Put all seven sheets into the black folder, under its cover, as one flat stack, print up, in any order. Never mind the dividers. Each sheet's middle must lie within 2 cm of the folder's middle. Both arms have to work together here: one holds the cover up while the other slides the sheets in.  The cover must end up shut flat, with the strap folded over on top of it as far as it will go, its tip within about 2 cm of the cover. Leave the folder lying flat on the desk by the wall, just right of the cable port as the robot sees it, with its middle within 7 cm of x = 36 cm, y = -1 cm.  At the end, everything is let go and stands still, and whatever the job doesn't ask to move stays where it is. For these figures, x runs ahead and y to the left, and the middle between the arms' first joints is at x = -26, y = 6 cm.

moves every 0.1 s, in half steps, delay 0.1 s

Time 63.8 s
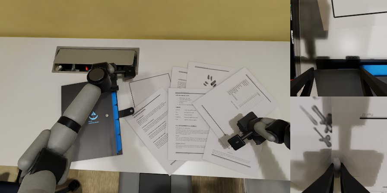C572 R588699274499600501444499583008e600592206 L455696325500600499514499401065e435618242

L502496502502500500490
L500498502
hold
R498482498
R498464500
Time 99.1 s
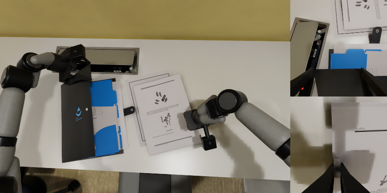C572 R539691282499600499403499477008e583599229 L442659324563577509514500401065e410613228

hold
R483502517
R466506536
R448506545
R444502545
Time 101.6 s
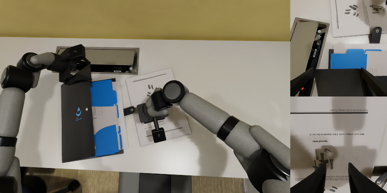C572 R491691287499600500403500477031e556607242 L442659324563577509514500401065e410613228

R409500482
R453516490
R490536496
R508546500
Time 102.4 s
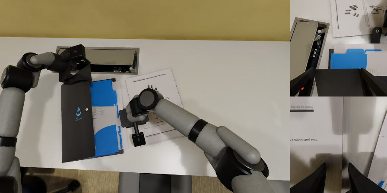C572 R480699285500600500403500477024e545613243 L442659324563577509514500401065e410613228

R500502500500500500469
R500502500500500500484
R502502500500500500493
R502500500500500500493
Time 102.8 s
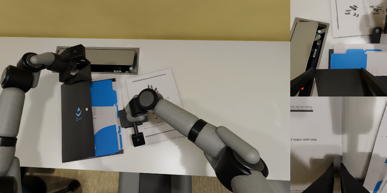C572 R480699285500600500403500477008e546612243 L442659324563577509514500401065e410613228

R502500500500500500493
R504484500
R508468500500504500493
R536470506502512498493
R559478513504518498493
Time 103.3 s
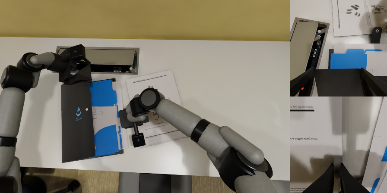C572 R481695285498600499402498481008e549612243 L442659324563577509514500401065e410613228

R550494508502512496493
R526500503
R500496500
R496494500
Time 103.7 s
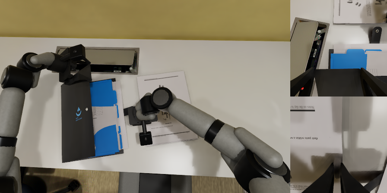C572 R489695286500600499401500486008e554610242 L442659324563577509514500401065e410613228

R496494500
R496494500
R498494502
R498496502
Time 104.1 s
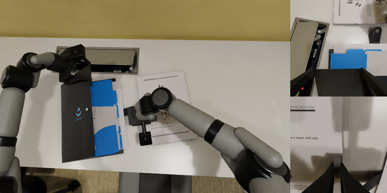C572 R489694286500600500401500486008e554610242 L442659324563577509514500401065e410613228

hold
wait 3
R496474500498500506493
R494446500499500512493
R492418504499500518493
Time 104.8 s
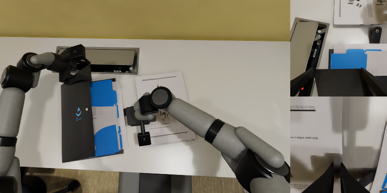C572 R486689284495600498401495485008e556608242 L442659324563577509514500401065e410613228

R498406510499502520493
R470424505497500530493
R440446497496500538493
R419492484494500532493
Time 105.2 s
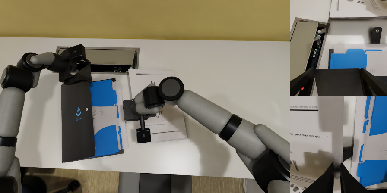C572 R478673286473596497405473486008e558606242 L442659324563577509514500401065e410613228

R409526478493500522493
R407550481496500510493
R413558486
R429554487
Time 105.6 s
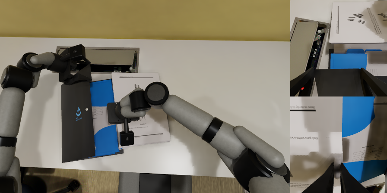C572 R462680283467594496407467486008e551611242 L442659324563577509514500401065e410613228

R441548487
R462540492
R474534493
R488520495
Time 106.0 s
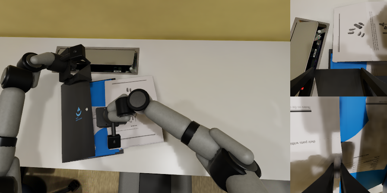C572 R453687282467594496407466486008e542616242 L442659324563577509514500401066e410613228

R496510496
R502508500498500502519
R502508500498500502519
R504508500498500500515
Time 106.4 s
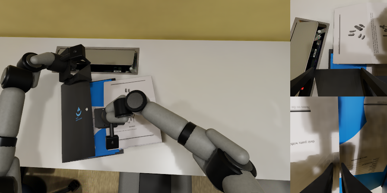C572 R452687281466594495407466486024e541616242 L442659324563577509514500401066e410613228

R504508498
R502506498
hold
hold
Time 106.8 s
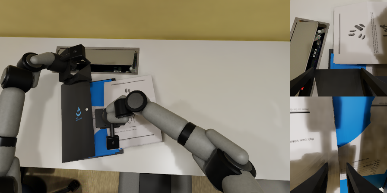C572 R453688281466594495407466486025e541616242 L442659324563577509514500401066e410613228

R510476502
R520450503
R549432516496514498507
R571428527490528494507
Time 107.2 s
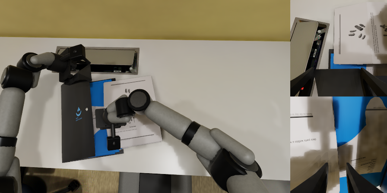C572 R455681280465593493407464490028e547614242 L442659324563577509514500401066e410613228

R608458541473556489521
R630482546459578486518
R644498545453586484525e583472478
R640498541453584484517e573470476
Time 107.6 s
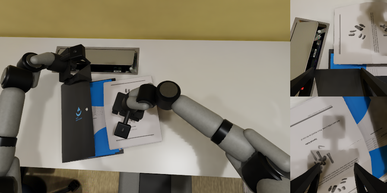C572 R479676288466593484414476545056e562610239 L442659324563577509514500401066e410613228

R630500542457584486524
R618506540459584488517
R598538533472578497509
R578562530488572507500
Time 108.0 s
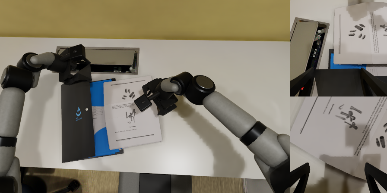C572 R504679300459590484461498592079e573609234 L442659324563577509514500401066e410613228

R557568515494558508500
R540560506494544506500
R510522506498520504500
R498496504
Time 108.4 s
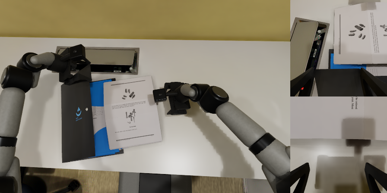C572 R512690300454589492485501599079e577613230 L442659324563577509514500401066e410613228

R498490504
R496490504
R496492504
R496492502
R498492502
R500494502
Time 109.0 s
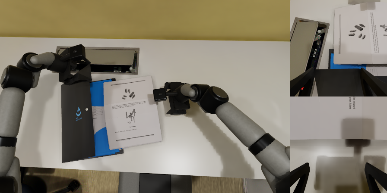C572 R511690301454588493485501599079e576613230 L442659324563577509514500401066e410613228

R498496502
hold
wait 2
R490520500
R480538503
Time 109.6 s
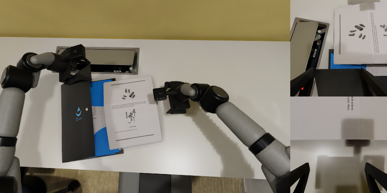C572 R510689301453588493485500599079e575614231 L442659324563577509514500401066e410613228

R456544498
R439544487
R419528484
R413520478
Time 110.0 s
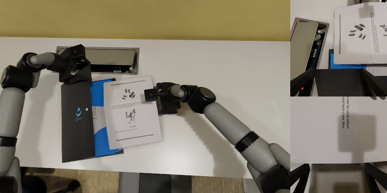C572 R499695301453588493485500599079e568618233 L442659324563577509514500401066e410613228

R413518476
R415518476
R419518478
R423520480
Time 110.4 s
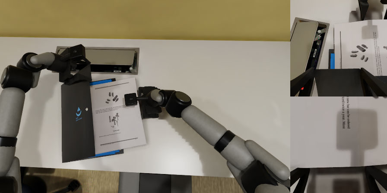C572 R482696298453588493485500599079e559622236 L442659324563577509514500401066e410613228

R429518485
R435516483
R439512485500500500500
R443510487498500502500
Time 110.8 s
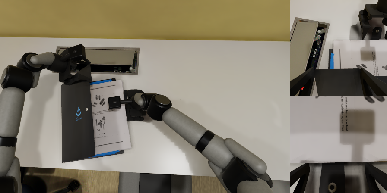C572 R468697296452588493485500599079e551624237 L442659324563577509514500401066e410613228

R457510488498500508500
R469508489499500512500
R482510493496500510500
R488512495498502506500
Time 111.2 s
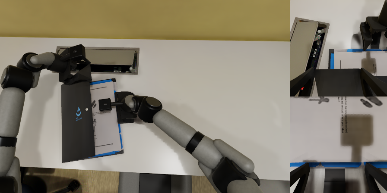C572 R461697294447585492485500599079e546626237 L442659324563577509514500401066e410613228

R486510493498500506500
R482508491498500506500
R488506495
R496508496
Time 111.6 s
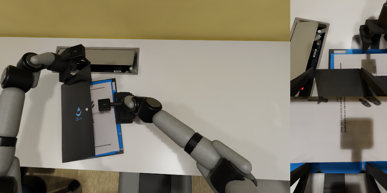C572 R458697294445583492485500599079e545627236 L442659324563577509514500401066e410613228

R500508498
R502510498
R502508496
R502508496
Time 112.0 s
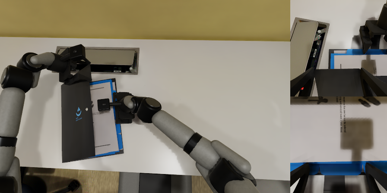C572 R458698294445583492485500599079e545627236 L442659324563577509514500401066e410613228

R500506498
R500504498
hold
hold
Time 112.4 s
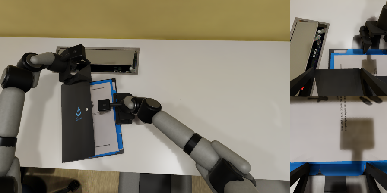C572 R459698293445583492486500599079e545628236 L442659324563577509514500401066e410613228

hold
hold
R508490502500498504500
R514480505498498506500
R555486511498500510500
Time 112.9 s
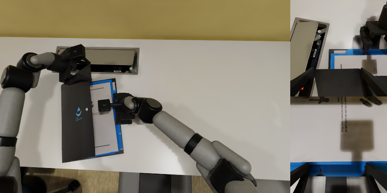C572 R460696294441580491485500599079e550628235 L442659324563577509514500401066e410613228

R583494514499500514500
R607504517497502514500
R607510509495500514500
R580508502495498512500
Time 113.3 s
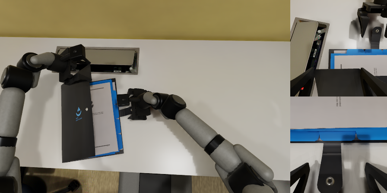C572 R477696297433574491486499599079e558628232 L442659324563577509514500401066e410613228

R560502505496500510500
R526500501
R512504497
R504506494
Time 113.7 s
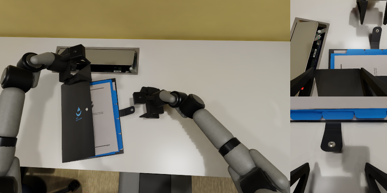C572 R484695298429570491486499599079e563628230 L442659324563577509514500401066e410613228

R502504496
R502502496
R504504496
R502502498
hold
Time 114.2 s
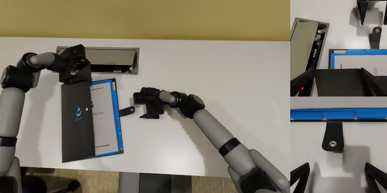C572 R484695298429570490485500599079e563629230 L442659324563577509514500401066e410613228

hold
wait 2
R502500500500500500485 L514520501499500512490
R502500500500500500485 L526538505497500522490
R500500500500500500468 L540558504496502532490
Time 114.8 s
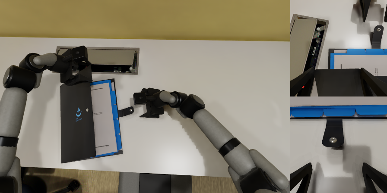C572 R484696298430570490485500599057e564629230 L444666324553585507514499401066e412613230

R500500500500500500476 L547560510496502536490
R500500500500500500464 L546568508496500538490
R500500500500500500477 L543568510496500538490
R498500500500500500475 L532570508496500536490
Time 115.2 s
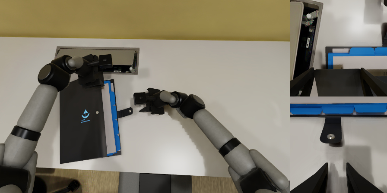C572 R484696298430570490485500599007e564629230 L451681324526596503514499401066e420614235

R500500500500500500488 L528568507496500532490
L522556505497500526490
L520546503497500522490
R482498495 L516534503499500518490
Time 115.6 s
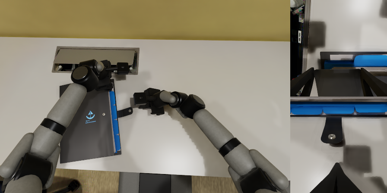C572 R484696298430570490486500599000e563629230 L454692325506600501514500401066e429616240

R466498492 L516526501499500512490
R445494487 L510512502
R429490483 L508504502
R429476485 L508502502
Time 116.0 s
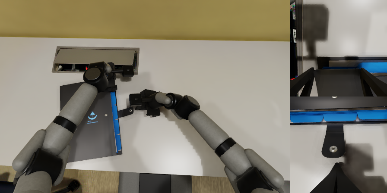C572 R477696295430571489486502599000e561629231 L454695325502600500514500401066e433616242

R435464491 L508502502
R438466495 L508500502
R436472497 L508500502
R434480497 L508500502
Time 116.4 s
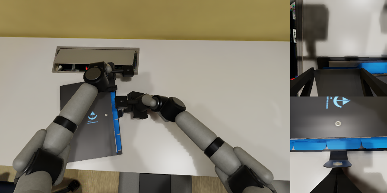C572 R463691293429570488486502599000e554630232 L454695325502600500514500401066e433616242

R436488497 L506500500
R446504499
R456516496
R470518495
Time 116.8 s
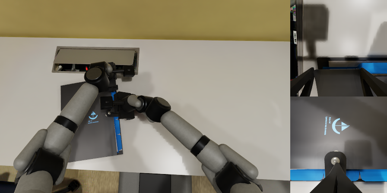C572 R453692292429570489486501599000e548630234 L455695325502600500514500401066e433616242

R480516495
R490508500
R494502502
R504476500 L498500500500500500521
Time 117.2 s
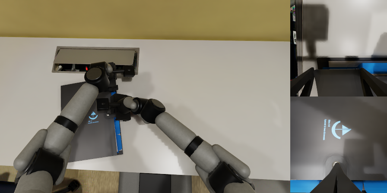C572 R452693291429570488485502599000e548630234 L455695325503600500514500401068e433616242

R514452497 L500500500500500500521
R541440480510486494514 L498474500500500502514
R564442467517474487508 L496450500
R591472443523458479518 L461438482500500498500
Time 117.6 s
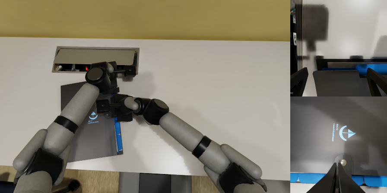C572 R457683286433573486476496597009e556626233 L458691324503600500513499401084e429615240

R609498429527448475511 L416442462502498498500
R616508422531444472521 L369476434500496500500
R614502424531444472515 L356506417496496498500
R609496427531442472521 L355520409496496496500
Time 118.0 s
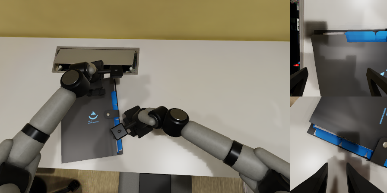C572 R479684269454586478439487578033e573614230 L440682315508600502513501401084e413608230

R609494429533442472514 L360510415498498496500
R609496427533442474521 L366500420500500496500
R608496425531442474515 L366500420500498496500
R607496427531444474521 L366508418500498496500
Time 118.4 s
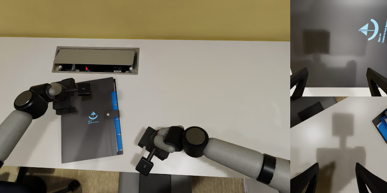C572 R501685252481597484410489542059e585599224 L415683299514599502514500401084e398600215

R603494429531444474514 L366512418500498496500
R583492444525454481514 L399530445
R562490459519464485509 L424548470
R529490485512482493505 L476534491
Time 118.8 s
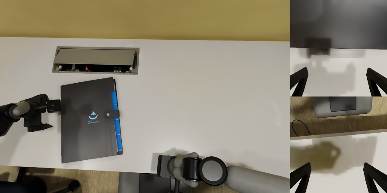C572 R519686238500600498400500507079e591588217 L394688288515599503516500401084e393593207

R504492498504494500500 L502516498
R494494502
R494494502 L498496504
R494494502 L498496504
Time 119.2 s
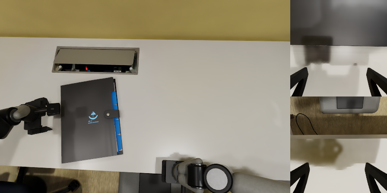C572 R521685237501600499400501506080e593586215 L394691287516599502516499401084e393595207

R494494502 L498496504
R494496500 L498496504
R496498500 L498498504
hold
hold
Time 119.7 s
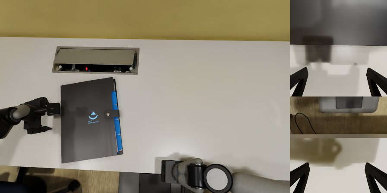C572 R520685237501600499400501505080e592586215 L394690287516599502515500401084e393596208

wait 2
L500518502
L498536504
L510544504
L522546499
